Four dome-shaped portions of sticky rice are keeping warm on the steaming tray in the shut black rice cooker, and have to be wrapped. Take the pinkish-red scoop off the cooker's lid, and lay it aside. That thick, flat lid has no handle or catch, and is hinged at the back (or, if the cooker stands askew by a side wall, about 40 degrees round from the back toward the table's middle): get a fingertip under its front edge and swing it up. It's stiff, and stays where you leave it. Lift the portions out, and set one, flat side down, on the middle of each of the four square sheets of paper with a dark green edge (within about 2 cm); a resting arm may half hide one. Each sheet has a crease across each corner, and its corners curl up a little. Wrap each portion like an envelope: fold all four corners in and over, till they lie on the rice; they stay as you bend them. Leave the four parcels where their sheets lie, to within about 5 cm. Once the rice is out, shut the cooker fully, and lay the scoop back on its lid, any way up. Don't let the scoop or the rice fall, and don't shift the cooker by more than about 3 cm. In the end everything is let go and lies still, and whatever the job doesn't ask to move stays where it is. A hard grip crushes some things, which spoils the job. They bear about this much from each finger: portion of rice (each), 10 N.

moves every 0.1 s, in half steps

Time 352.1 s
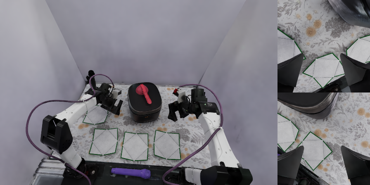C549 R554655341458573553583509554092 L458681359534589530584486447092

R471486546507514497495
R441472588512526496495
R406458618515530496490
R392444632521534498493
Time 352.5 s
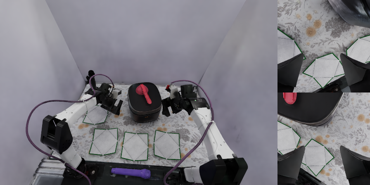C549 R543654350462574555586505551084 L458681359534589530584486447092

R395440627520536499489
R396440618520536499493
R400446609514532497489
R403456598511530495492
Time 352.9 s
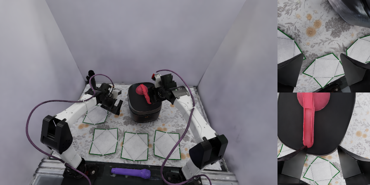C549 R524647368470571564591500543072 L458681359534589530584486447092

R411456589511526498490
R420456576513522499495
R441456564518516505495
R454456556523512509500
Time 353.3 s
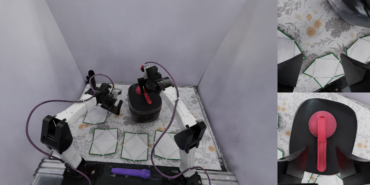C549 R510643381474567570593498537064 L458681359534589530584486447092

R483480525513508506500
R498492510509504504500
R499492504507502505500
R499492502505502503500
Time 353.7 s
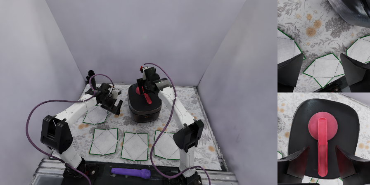C549 R510646382475567570593498536064 L458681359534589530584486447092

R499472502509502504500
R498464503511502505500
R498464503511502505500
R499464504511502505500
R499464502511502505500
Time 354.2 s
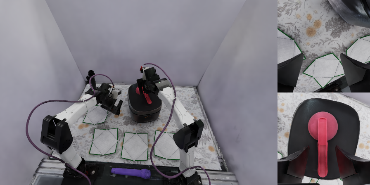C549 R510646382475567570593498536064 L458681359534589530584486447092

R499468502509502504500
R500470500509502504500
R501480498506502502500
R500490500
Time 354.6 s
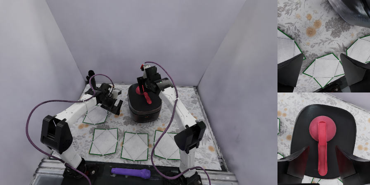C549 R510641382474563574594498535064 L458681359534589530584486447092

hold
R498512499
R498512499
R498512499
R498512499
R498512499
R498512499
R500512500
R500510500
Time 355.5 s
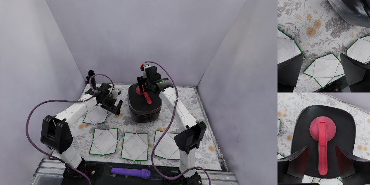C549 R510641382474562574594498535064 L458681359534589530584486447092

R500510500
R500508500
R500508500
R500508500
R500508500
R497510508505500503493
R493510517513500506493
R495522514511500505489
R498506510514500507493
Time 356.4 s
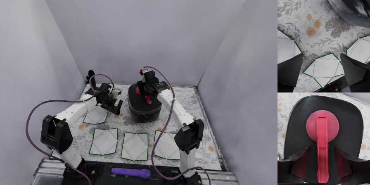C549 R509651383476566571594498535056 L458681359534589530584486447092

R501488503514500507491
R505482496511500505495
R504470498513500506467
R502464501511500505469
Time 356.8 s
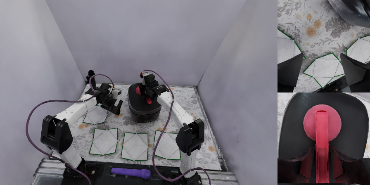C549 R510657382476567570594497535032 L458681359534589530584486447092

R502460501513500506478
R501456503513500506493
R501456503513500506493
R502456501511500505493
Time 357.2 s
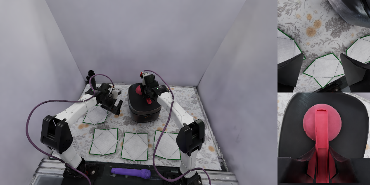C549 R510657382476566571594498535025 L458681359534589530584486447092

R505450496501498503490
R511452491491496499490
R557432498496494499490
R599434505502490501490
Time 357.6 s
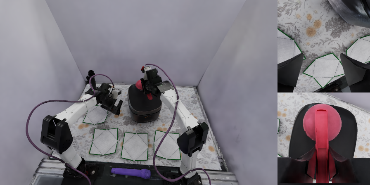C549 R510644382473561575594498535025 L458681359534589530584486447092

R647484517498494499490
R669496522503494499490
R664502519508494498490
R651502524513490499490
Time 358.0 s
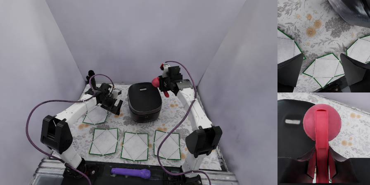C549 R542642386479561576596498529025 L458681359534589530584486447092

R635522526518492498490
R626540529522494496490
R593582513522496496490
R563602507522498496490
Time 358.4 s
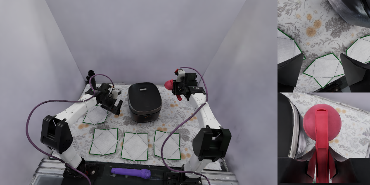C549 R563651387483559579597496524025 L458681359534589530584486447092

R532624496518498498490
R515632493517498500490
R512650486512500501490
R511668481502502501490
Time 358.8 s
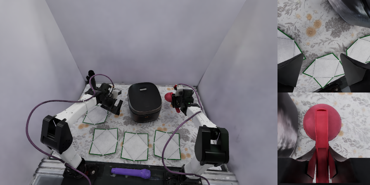C549 R567681379485560578597496522025 L458681359534589530584486447092

R510642485499502502490
R509620494496502502490
R507594500
R506576499496500502490
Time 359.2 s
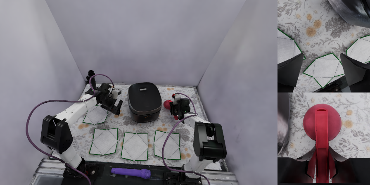C549 R567698375485562577598496522025 L458681359534589530584486447092

R498552499
R491536499496498502490
R492530497495498504490
R498530496493498503490
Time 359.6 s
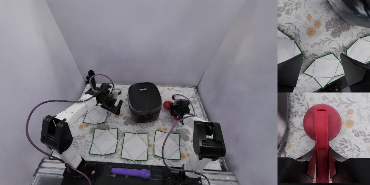C549 R567699375485561578598496522025 L458681359534589530584486447092

R498532496493498503490
R496532495493498503490
R496532495493498503490
R497532493491498503490
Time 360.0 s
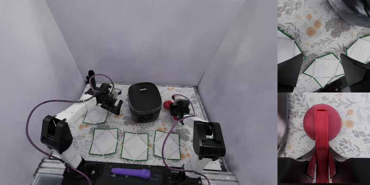C549 R567700376485561578598496522025 L458681359534589530584486447092

R497532493492500502490
R499524494493500503490
R499512497
hold
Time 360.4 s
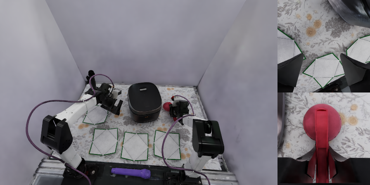C549 R567704375485563576598497522025 L458681359534589530584486447092

hold
hold
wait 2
R497498501500498500529
R497498501500498500529
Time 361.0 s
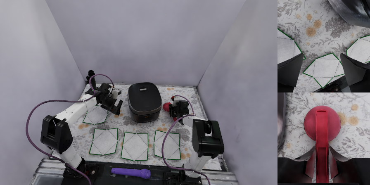C549 R566704375484563576598498522028 L458681359534589530584486448092

R500498500500500500524
hold
hold
hold
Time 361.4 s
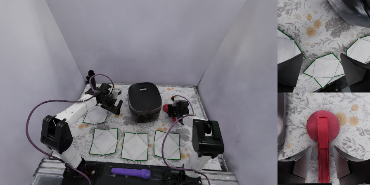C549 R566704375484563576598498522052 L458681359534589530584486448092

hold
R498458496499500502515
R494416491497502505515
R480378476504506522524
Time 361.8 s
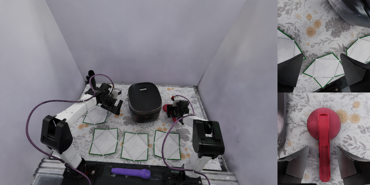C549 R566701374484565574598500522068 L458681359534589530584486448092

R463344469517510539515
R446348438532520563510
R433372410535526583500
R427418381528530593500
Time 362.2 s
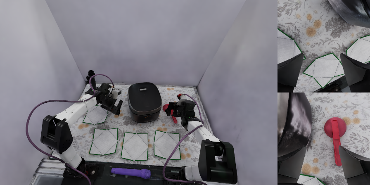C549 R559680363476549584596524514080 L458681359534589530584486448092

R423426383526532596500
R430420405530542597500
R434416420534550599500
R434404444539556602500
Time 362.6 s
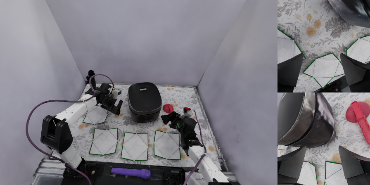C549 R547672345474527593578562504080 L458681359534589530584486448092

R440398461541560609500
R432404482539560612500
R433416495536562617500
R423422510530558615500
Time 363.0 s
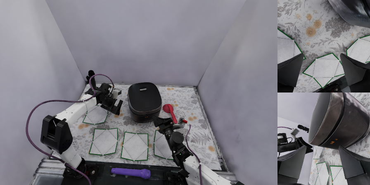C549 R528663338480504598542591505080 L458681359534589530584486448092

R415428517523554614500
R421432519522546595500
R422418521523538582500
R449428528519528560500
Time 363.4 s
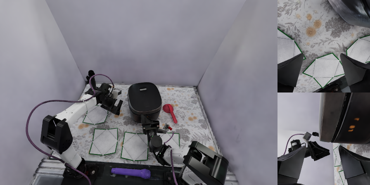C549 R509662340493496600509599504080 L458681359534589530584486448092

R466460532511518537500
R499484533504514515500
R516502530499510502500
R520504521498508496500
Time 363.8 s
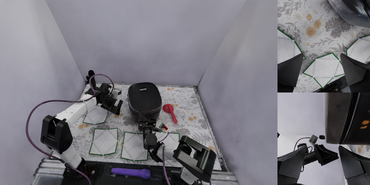C549 R507659344498493600500600507080 L458681359534589530584486448092

R514504515498506496500
R503504507
R499504504
R498504503
R498504503
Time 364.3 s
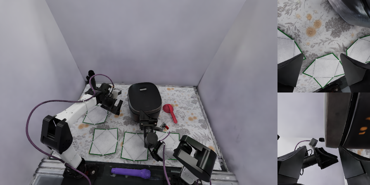C549 R509660345500493600500600507080 L458681359534589530584486448092

R498504503
hold
hold
hold
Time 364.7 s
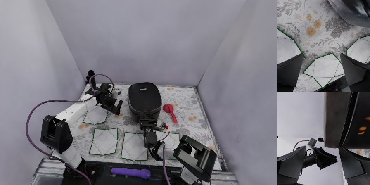C549 R508660345500494600501600506080 L458681359534589530584486448092

hold
hold
R502498504
R502498508503496499500
R504496512
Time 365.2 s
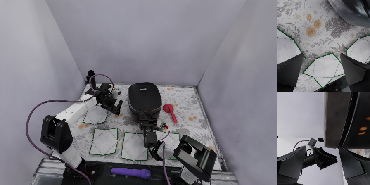C549 R508660346500494600502600506080 L458681359534589530584486448092

R507498515
R504498512
R505498511
R505498511
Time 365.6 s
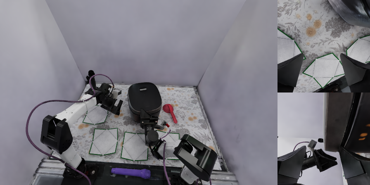C549 R510660348499494600502600506080 L458681359534589530584486448092

R503498509
R503500507
R501500506
R499504509499498497500
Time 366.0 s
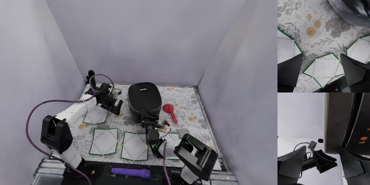C549 R511660349499493600502600507080 L458681359534589530584486448092

R496506512
R491508516
R491512513497498498500
R496506509
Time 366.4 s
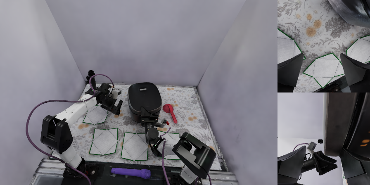C549 R510660351499493600502600507080 L458681359534589530584486448092

R502498504500500500500
R505496503
R505496503
R505496503
R505496503
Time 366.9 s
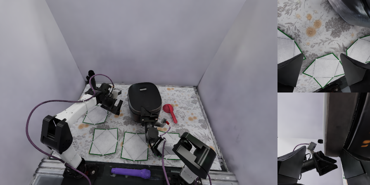C549 R510660351499494600502600506080 L458681359534589530584486448092

R504496501
R504496501
R504496501
R504498501
R503498499
hold
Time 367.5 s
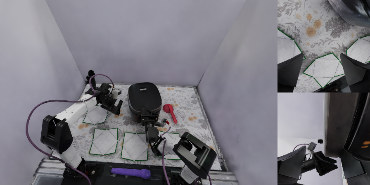C549 R510659352499494600502600506080 L458681359534589530584486448092

hold
R503466499505500506500
R506434499509498511500
R506410499513498516508
R503392499517498521508
